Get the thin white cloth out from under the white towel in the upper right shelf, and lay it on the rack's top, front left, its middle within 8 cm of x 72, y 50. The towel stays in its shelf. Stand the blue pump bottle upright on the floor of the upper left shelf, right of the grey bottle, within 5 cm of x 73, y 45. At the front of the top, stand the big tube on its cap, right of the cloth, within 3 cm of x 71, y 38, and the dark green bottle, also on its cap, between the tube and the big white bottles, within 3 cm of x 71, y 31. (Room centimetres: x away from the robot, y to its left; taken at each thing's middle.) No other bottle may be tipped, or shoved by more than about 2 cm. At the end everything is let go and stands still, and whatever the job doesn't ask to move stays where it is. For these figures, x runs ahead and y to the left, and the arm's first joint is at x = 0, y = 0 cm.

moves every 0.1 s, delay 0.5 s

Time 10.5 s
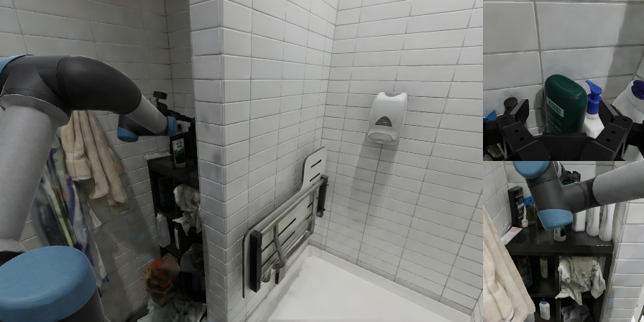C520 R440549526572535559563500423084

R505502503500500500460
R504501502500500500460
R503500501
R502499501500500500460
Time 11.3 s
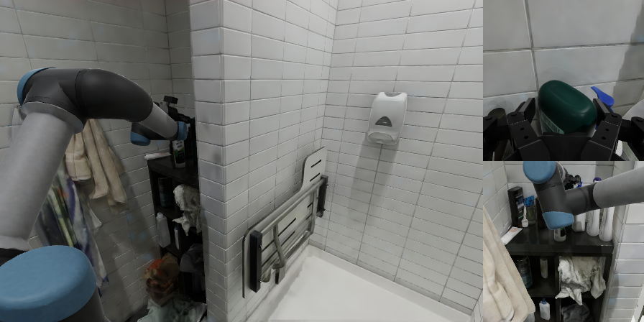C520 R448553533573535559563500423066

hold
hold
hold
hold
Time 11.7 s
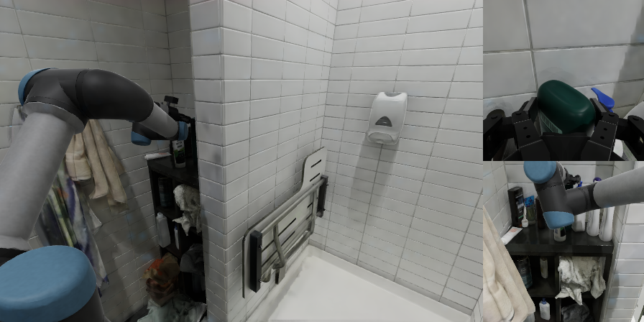C520 R449553533573535559563500423062

R500500500500500500460
R500500500500500500460
R500500500500500500460
R498494502500500500460
R497488504500501500460
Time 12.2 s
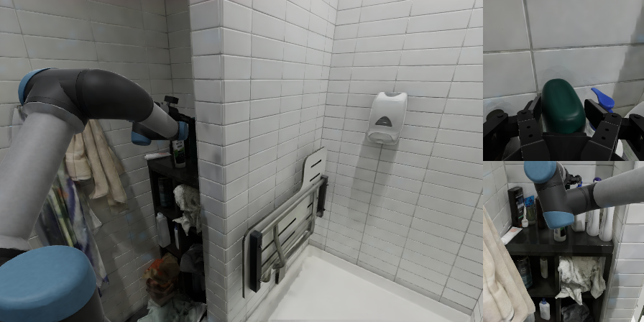C520 R449553533573535559563500423050

R492487512
R487488519
R484493524
R483498527500502500490
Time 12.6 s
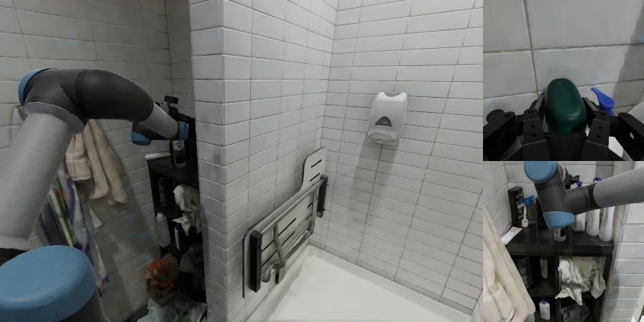C520 R449553533573535559563500423043

R485505523
R489510517
R492510511
R495508506
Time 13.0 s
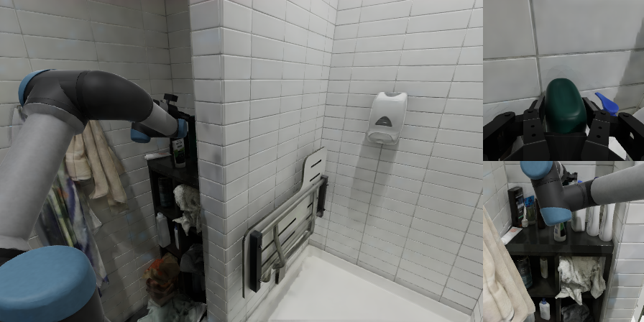C520 R447551535573535559563500422043

R497505503501500500537
R498502502501500500537
R499500501501500500537
R499500501500500500537
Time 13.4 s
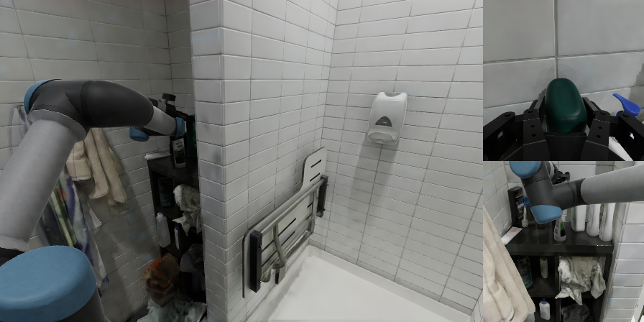C520 R444552541574535558562500421043

R499500500500500500531
R499500500500500500516
hold
hold
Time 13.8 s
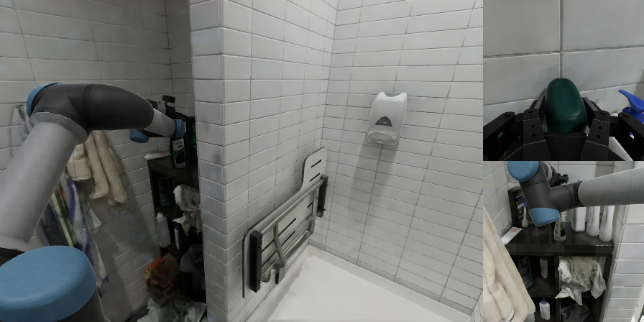C520 R443553542574535558562500421046

hold
hold
hold
R493496494
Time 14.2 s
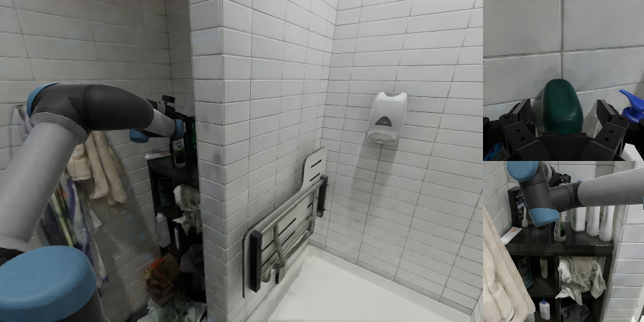C520 R443553542574534558562500421080

R485493488
R474486479
R464480472
R468479468
R474481467501501499500
R492489463501502498460
R509496459502504498460
R525502452503505497460
R536506447503506497490
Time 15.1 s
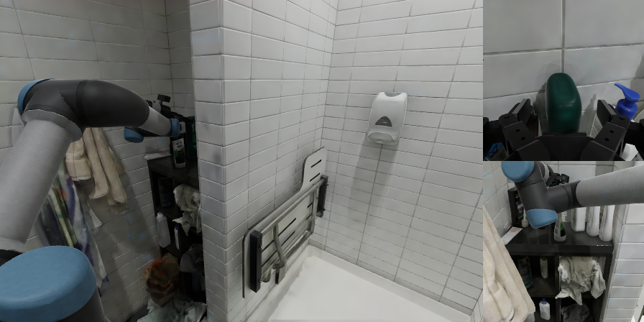C520 R437552538574535558562500421081

R537507450503506497473
R535506456503505497487
R525503469502504498500
R517500480502503498500
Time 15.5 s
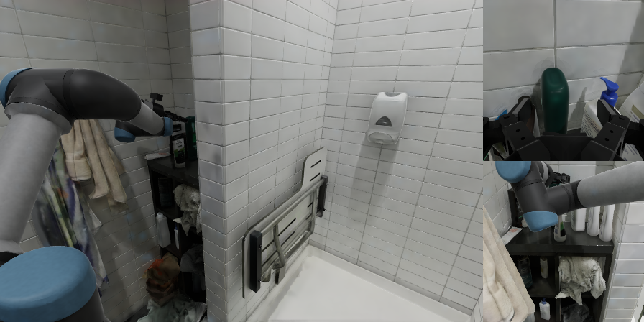C520 R434550530575534557560499420073

R510497488
R506496493
R504495496
R503495497
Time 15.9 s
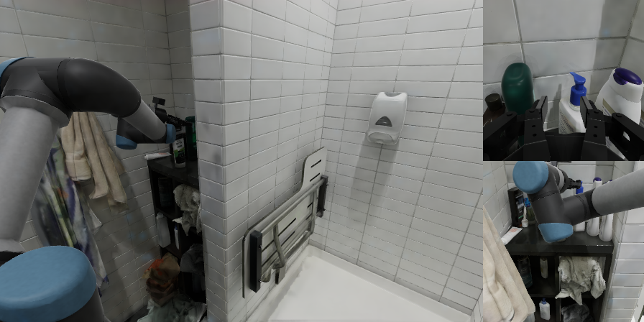C520 R442553518578531554557499418040

R502495498
R502496499
R501497499
hold
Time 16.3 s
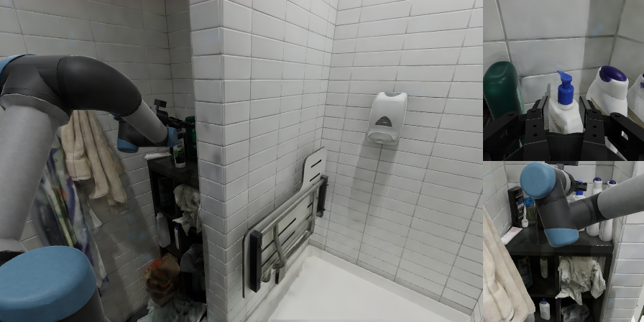C520 R445554515580529553555499417038

hold
hold
hold
hold
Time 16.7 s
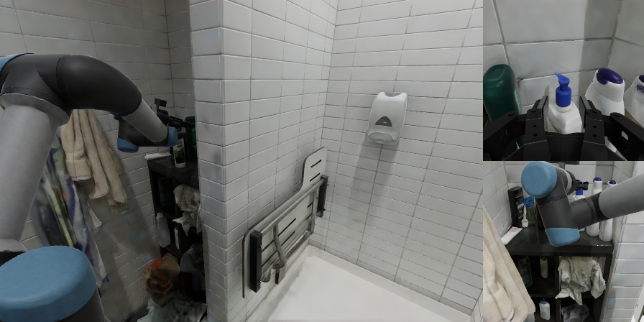C520 R445552514580529553555500416038

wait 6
R508506507499502501500
R516512513499504501500
R527518520499506501500
R536523525499507501500
R538523525499506501500
R538521523500504500500
R529516517
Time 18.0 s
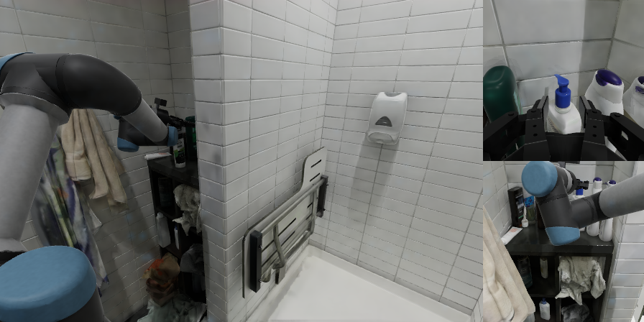C520 R446553515580529552554500416038

R520511511
R512508506
R507505503
R504504502500500500462
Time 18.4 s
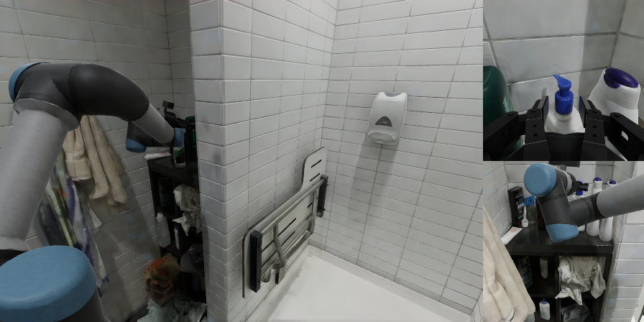C520 R453557520582530548551500414038

R502503501500500500462
R501502501500500500462
hold
R499500500500500500473
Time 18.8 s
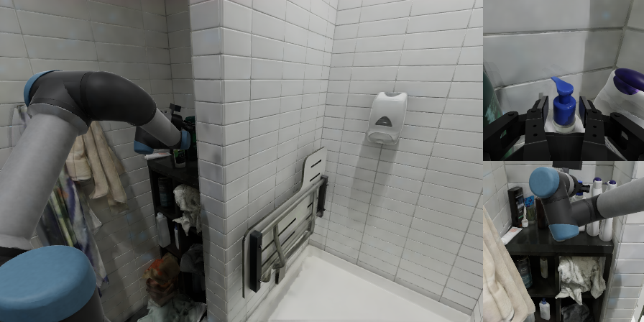C520 R458559523583530547550500413038

R499500499500500500472
R499500499499500500472
R494492497
R489484496499501500490
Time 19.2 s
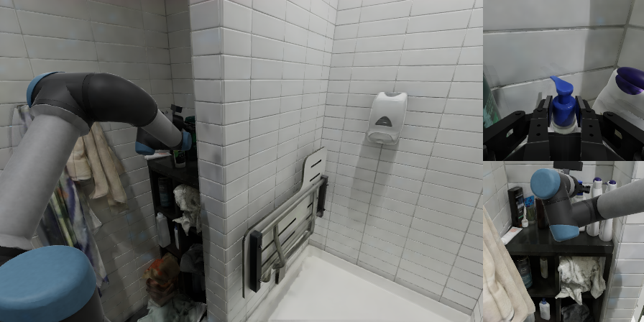C520 R459560524583530547549500413027

R477480484500505500490
R467477473500508500490
R455478455501511500490
R446481439501512500490
R437485428501506500490
R431488420501500500490
R427492419501489500490
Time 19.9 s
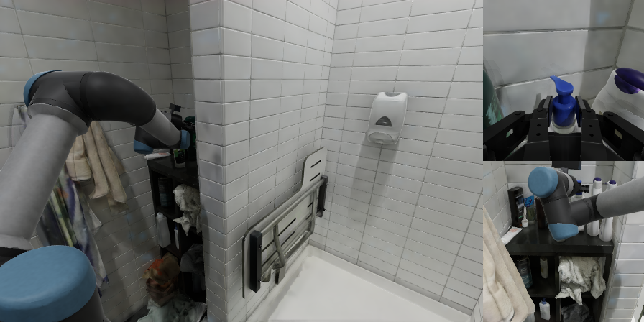C520 R457559523584531546548499412027

R425495420501480500490
R430506431502474500490
R435516442502471500490
R446536461502472500490
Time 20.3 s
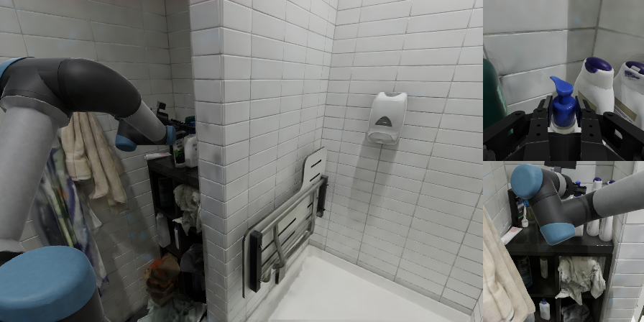C520 R445556510587531539541499409027

R454552477502473500490
R463570493501475500490
R468585505501476500490
R472595512501477500490
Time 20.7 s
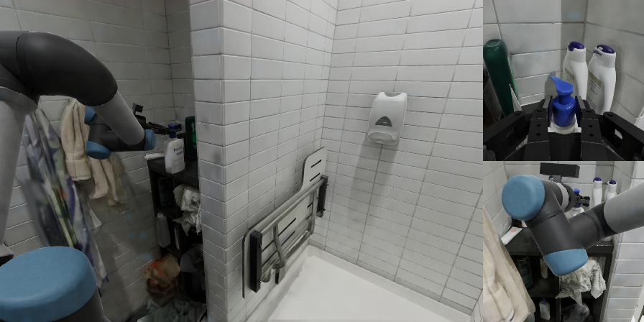C520 R428557492581531550553499415027

R474602516501477500490
R476605518501477500490
R476606518501477500490
R477603521501479499490
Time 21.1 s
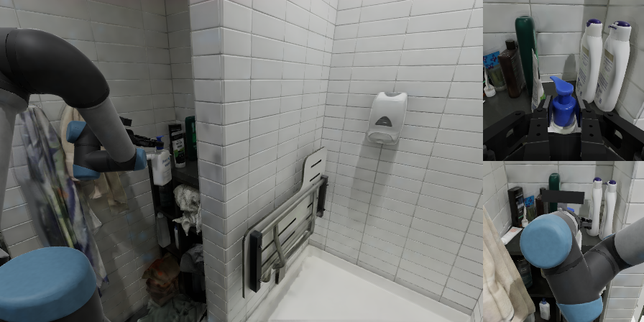C520 R416569485568531567570500429027

R477599523501480499490
R479584533501485500490
R480570542501489500490
R484549544501494500490
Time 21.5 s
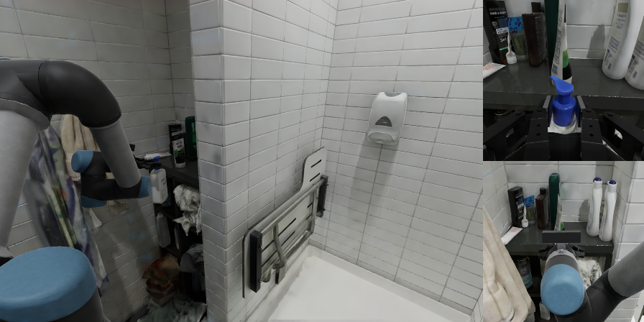C520 R410594489553531579583500444027

R487533544501498500490
R491518533
R494509522
R496503512
